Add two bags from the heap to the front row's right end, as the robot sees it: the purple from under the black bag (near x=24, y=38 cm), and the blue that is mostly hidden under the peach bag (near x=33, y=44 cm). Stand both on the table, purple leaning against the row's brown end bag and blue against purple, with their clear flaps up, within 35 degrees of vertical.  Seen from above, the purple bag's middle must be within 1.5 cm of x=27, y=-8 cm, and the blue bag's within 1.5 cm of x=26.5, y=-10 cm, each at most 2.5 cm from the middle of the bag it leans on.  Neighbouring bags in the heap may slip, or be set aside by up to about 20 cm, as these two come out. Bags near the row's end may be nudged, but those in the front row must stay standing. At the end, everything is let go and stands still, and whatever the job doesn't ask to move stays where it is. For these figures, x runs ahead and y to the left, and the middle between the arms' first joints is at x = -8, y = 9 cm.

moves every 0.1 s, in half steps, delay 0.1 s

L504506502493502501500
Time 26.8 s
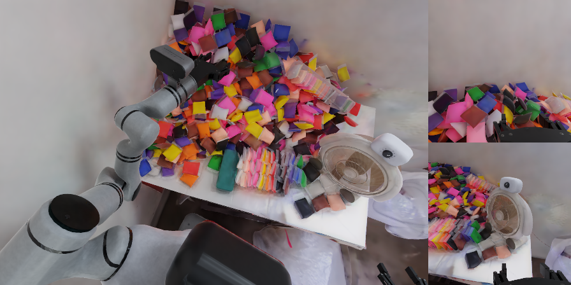C569 R613650219511560580599497489064e561630154 L502621361556528578581499442065e436637270

L507510503483502503500
L512516503473504508500
L518520504465506511500e498442589
L518528499459504515500e509426594
L513528495456502520500
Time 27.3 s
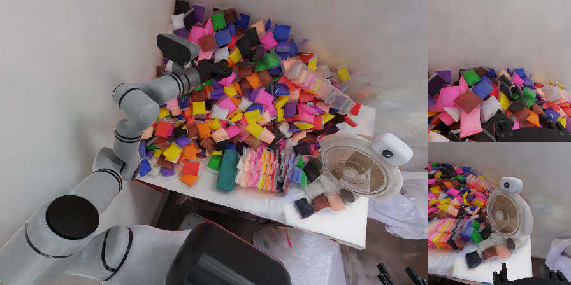C569 R613650219511560580599497489064e561630154 L504627361556549567580489441065e437629283

L514532484454498521500
L512532477455496524500
L505538463457492529500
L501540454459488532500
L494544438463482538500
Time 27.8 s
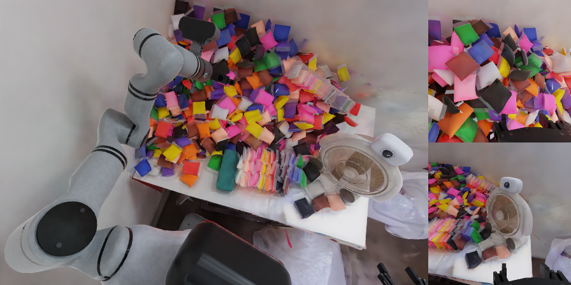C569 R613650219511560580599497489064e561630154 L505639355538583541586484452065e448611298

L488548427465478544500
L483550414469478550500
L478550405475476552500
L483540416482480545500
L484532427487484538500
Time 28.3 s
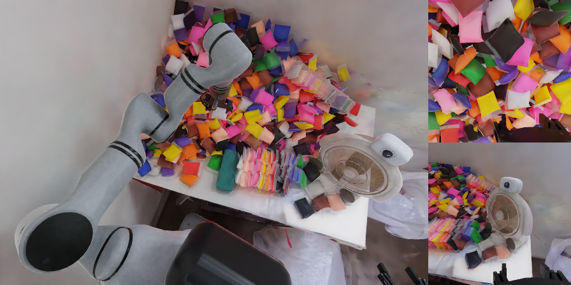C569 R613650219511560580599497489064e561630154 L500652335493598519596511474065e467600298

L489522451493490525500e533486484
L494514464495494515500e518490493
L498506484497498507500
L500500496
hold
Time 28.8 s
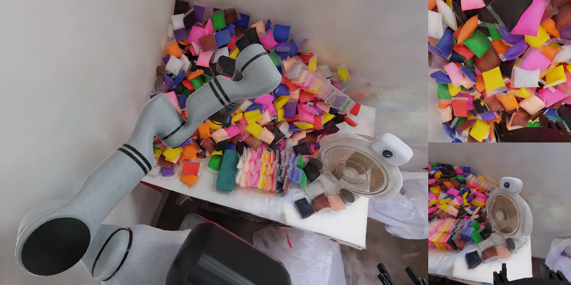C569 R613650219511560580599497489064e561630154 L497657325475596512594527481065e474597295

hold
hold
L503502499e500500500
L502506496502498501500e499500502
L501512494503494503500e499498502
L497518492504490506500e498494504
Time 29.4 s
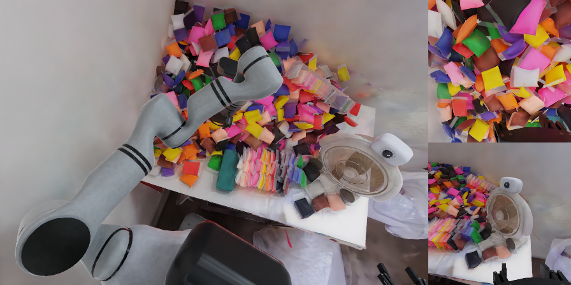C569 R613650219511560580599497489064e561630154 L497657325474596512594528482065e475597295

L493522490506486507500e498492504
L488526488507484510500e496492505
L480532485506482511500e498490505
L472532483506478511500e495490507
L463532484506472511500e495490507
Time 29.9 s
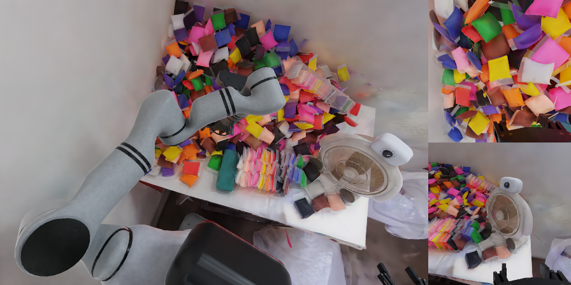C569 R613650219511560580599497489064e561630154 L494664321464592513593537498065e474595295

L458532486508470512500e495488507
L455530487509468510500e496488505
L457524488509468510500e496490505
L456520491509470510500e498492504
L463516495509476509500e498492504
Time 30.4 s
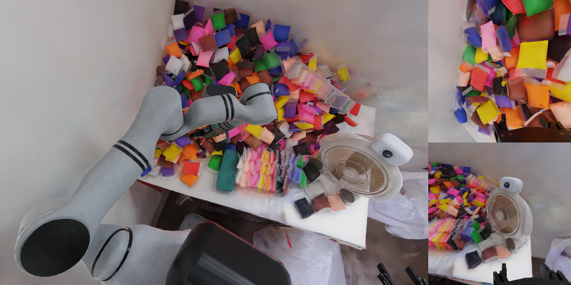C569 R613650219511560580599497489064e561630154 L483672317451587508585545526065e474592297

L473510497508480506500e497494503
L485506500505488502500e499496502
L495502502e500498500
hold
hold
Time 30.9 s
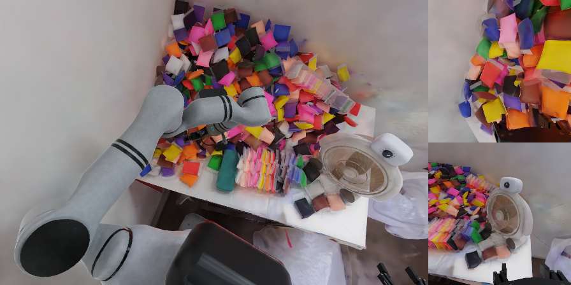C569 R613650219511560580599497489064e561630154 L478674317447585506580547538065e473592297

hold
hold
L488520503500500500467
L475538507500500500467
L467548505499500502478
L471544502499500502495
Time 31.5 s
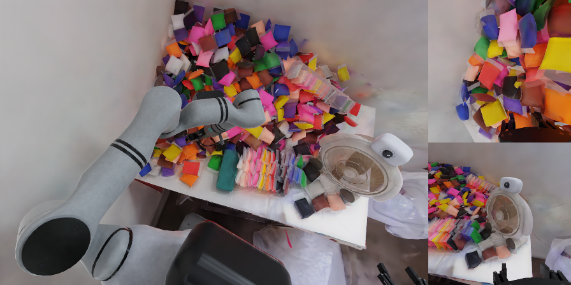C569 R613650219511560580599497489064e561630154 L475679318448585506580546538035e471594298

L481532498
L486524498
L485524500
L487516499
L490510498
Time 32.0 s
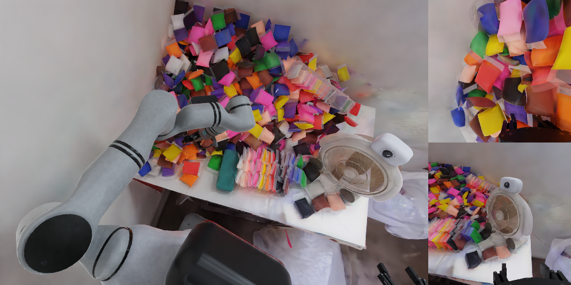C569 R613650219511560580599497489064e561630154 L471686318447585506580547538033e468598298

L494510499
L492508499
L494508499
L493504497
L493500497
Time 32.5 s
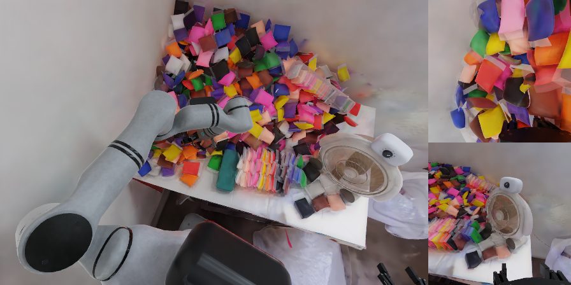C569 R613650219511560580599497489064e561630154 L470687318447585506580547538032e467598298

L488496497504502502500
L485492500509504504500
L484498502516510509500
L488504503521512512500
L493506501523516512500
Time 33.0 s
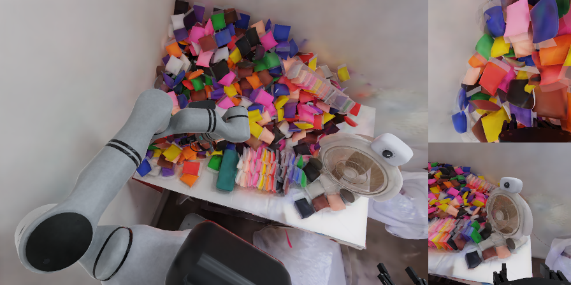C569 R613650219511560580599497489064e561630154 L467686318445582516580546539032e465599299

L496504500523516512500
L498502499512510507500
hold
hold
hold
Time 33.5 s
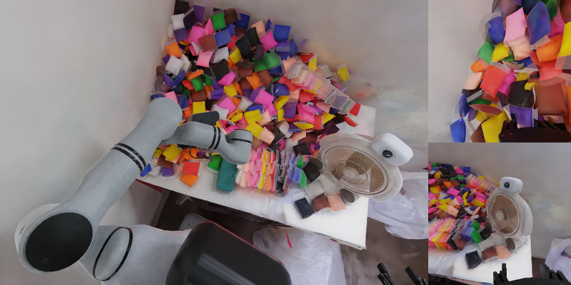C569 R613650219511560580599497489064e561630154 L466687318442576529580547538032e468601297

L503502503500500500468
L505504504500500500468
L505504502500500500480
L506504501500502500486
L504502500500502500487
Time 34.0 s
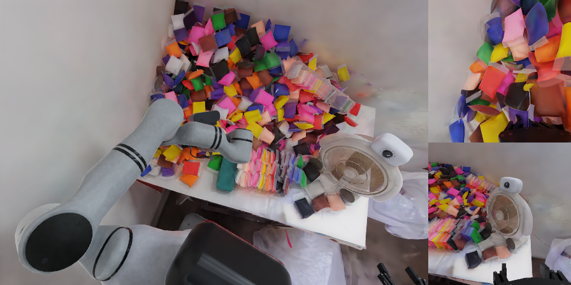C569 R613650219511560580599497489064e561630154 L467687319441576529580547538014e469602296

L503502499500500500487
L510496493
L517490486
L527478479
L535470476
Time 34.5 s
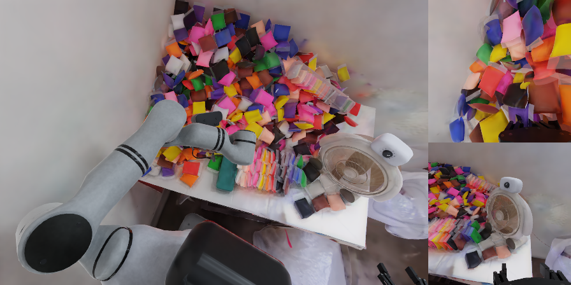C569 R613650219511560580599497489064e561630154 L469686317441575530580547538013e471601295

L545452476
L551438479
L533458489
L511486494
L500500496
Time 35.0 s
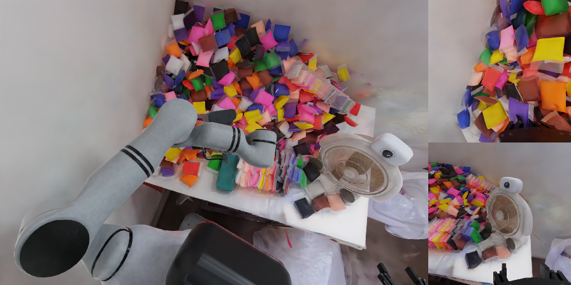C569 R613650219511560580599497489064e561630154 L478675314442575530580547538013e478595293

hold
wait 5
L521486492487502494490
L542470484474504491490
L572454480464506482490
L593448473459510475490
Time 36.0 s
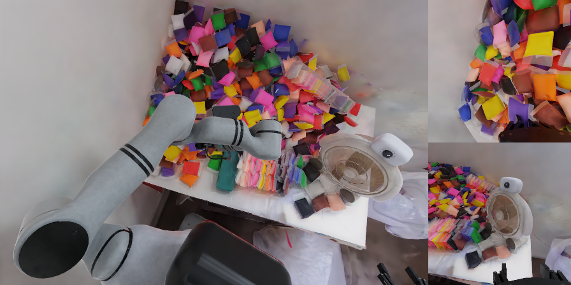C569 R613650219511560580599497489064e561630154 L484672310446582520583548529013e479592293

L604456472465512471490
L604466474473512473490
L611482472478516471490
L620492472484518467490
L622502471491520465490
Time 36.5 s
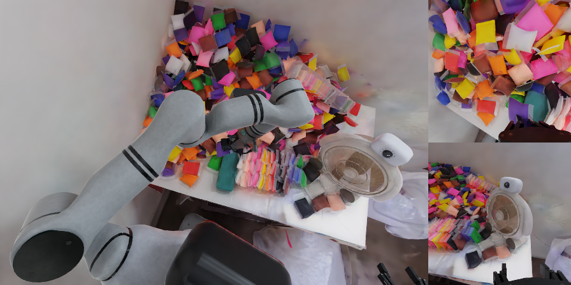C569 R613650219511560580599497489064e561630154 L511664303469595500595531506012e486583288

L620506470496522465490
L617510462497522466490
L614512459497522466490
L611512446496522465490
L607512440496522465490
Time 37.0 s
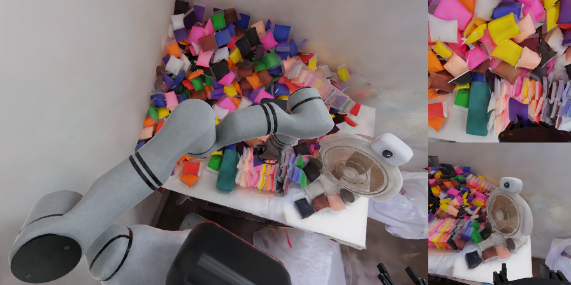C569 R613650219511560580599497489064e561630154 L541665294500600499599500486012e490583283

L600514433495522467490
L595514428497522468490
L590526426496522470490
L587536427496522470490
L564552443497516477490
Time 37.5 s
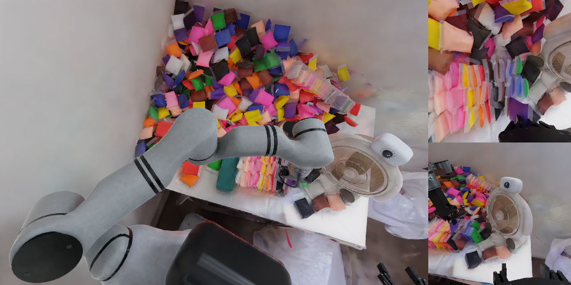C569 R613650219511560580599497489064e561630154 L569671274530595492589469466011e491589281

L545562458498512484490
L521558481501506494490
L509546491
L501522498
L501506498e499496502
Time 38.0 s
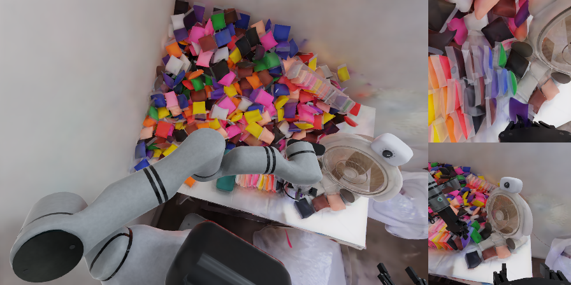C569 R613650219511560580599497489064e561630154 L575682269536593490585463462011e493597276

hold
L503496503
L502498505
L502498505
L500500504
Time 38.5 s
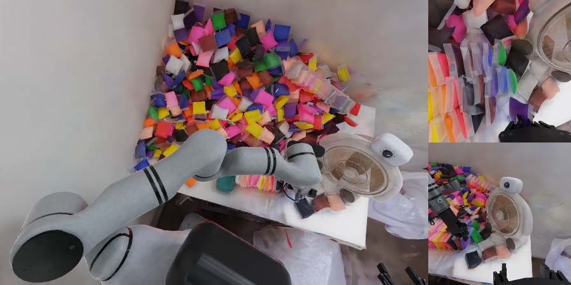C569 R613650219511560580599497489064e561630154 L575682268536593489584463462011e493596276

hold
hold
hold
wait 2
L497512503
L494524504498498499490
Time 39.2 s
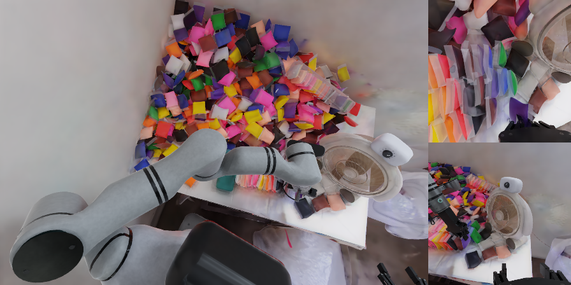C569 R613650219511560580599497489064e561630154 L575682269537593490584462462011e493596276

L492532503
L493530501
L496524500
L497522501
L498516499
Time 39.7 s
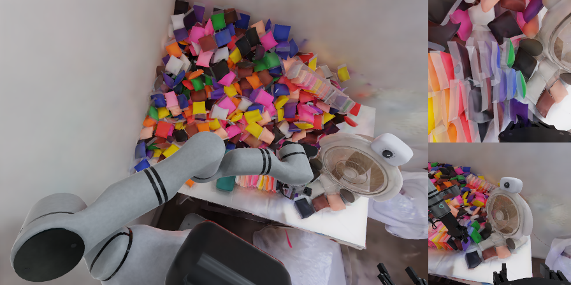C569 R613650219511560580599497489064e561630154 L574688270537592490585462463011e492600275

L498512495
L500506496
L499504497
L500502496
L501500494
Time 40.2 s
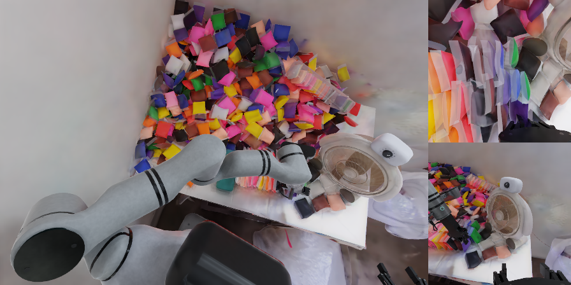C569 R613650219511560580599497489064e561630154 L573690271537592490585462463011e492601274

L500500496
hold
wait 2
L501500498501500503514
hold
L493496501503498503500
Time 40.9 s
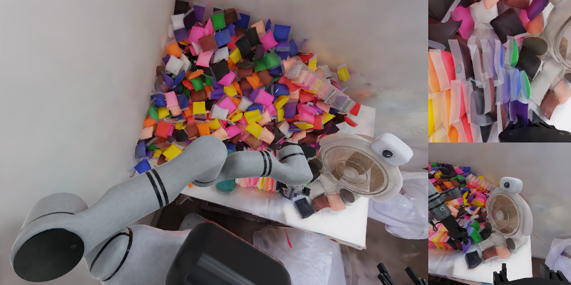C569 R613650219511560580599497489064e561630154 L573690270536593490585463462017e493600274

L485496509503496503492
L483496519505498502490
L483498519505496504493
L486498516
L488496517
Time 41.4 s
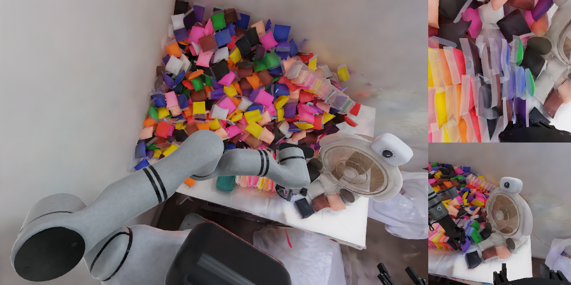C569 R613650219511560580599497489064e561630154 L570689271534594492587466464014e491600277

L489498515e495486515
L490500513e496484514
L495488511
L497478512
L494462513
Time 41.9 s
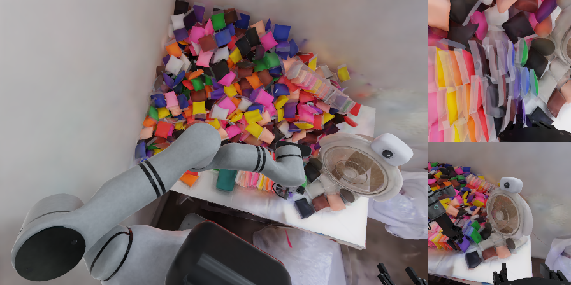C569 R613650219511560580599497489064e561630154 L568688272533594492587466463014e489597281

L492452514
L497444523493494495500
L503440528483490488500
L504438535478484490500
L505436539477480497500
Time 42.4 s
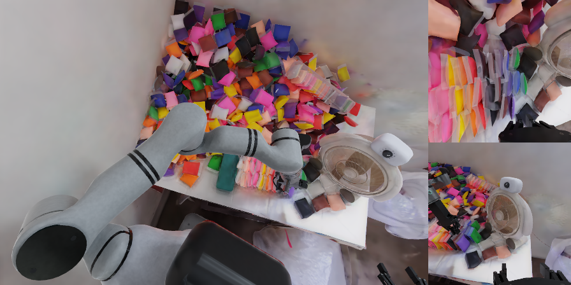C569 R613650219511560580599497489064e561630154 L566676274538592486586460470014e484593288

L506458527487486499500
L505484513496496498500
L504496500
L503498503
L504498502
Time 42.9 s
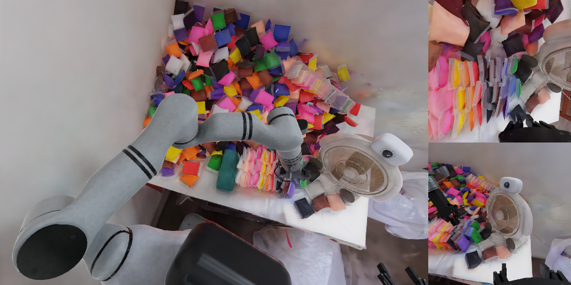C569 R613650219511560580599497489064e561630154 L567670278540590482587457479014e482591291

L504498502
hold
hold
hold
hold
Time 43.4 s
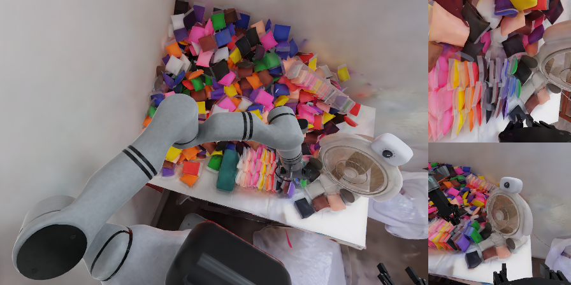C569 R613650219511560580599497489064e561630154 L567670278540590482588456479014e482591291

L499498502497496501500e501498498
L498498504490486502500e500500500
L499496508481474505500e500502500
L498496514471460507500e497506501
L496494518461448509500e496508500
L499490517451440511500e495510502
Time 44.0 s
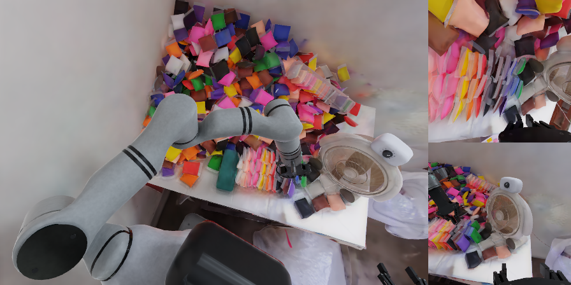C569 R613650219511560580599497489064e561630154 L567668280542588476591459507014e481591291

L500484520442432512500e496512500
L504480521433426512500e492514503
L505474528426420513500e492514503
L509466535420416513500e489514504
L509460543413416510500e487516505
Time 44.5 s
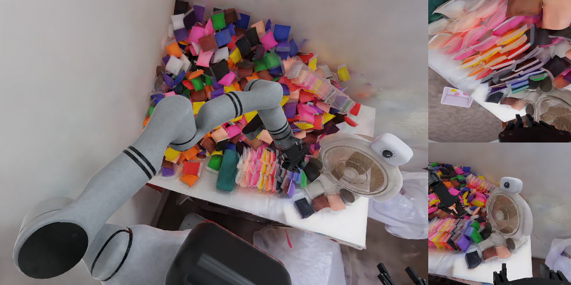C569 R613650219511560580599497489064e561630154 L569662286554574460564494577014e480594292

L508456560409416508500e489516504
L504452574406416504500e488518503
L498452589404418499500e487518505
L484458605403420497500e486520502
L471462616403422492500e488518501
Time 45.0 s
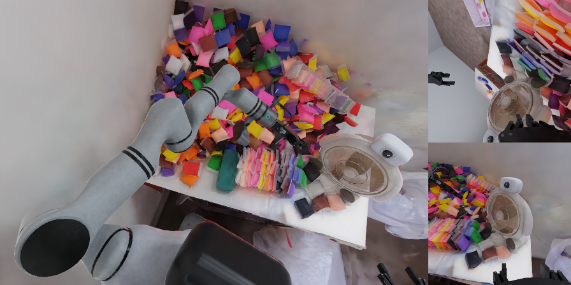C569 R613650219511560580599497489064e561630154 L570650305583541463499569573014e477598292

L459468622407426487500e488516501
L443478624411432485500e486518502
L428488623419436482500e486518502
L415498618426438478500e491514500
L408506604434444477500e494512499
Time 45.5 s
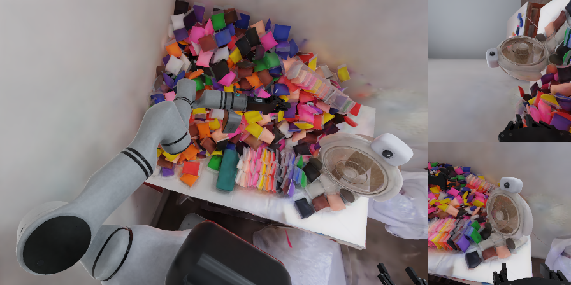C569 R613650219511560580599497489064e561630154 L556643336599512502488599493014e474602293

L406512590442450479500e494510499
L407516577452454481500e494508499
L417516559460462482500e496506498
L429514543469470486500e496508500
L445512530478478490500e496506500
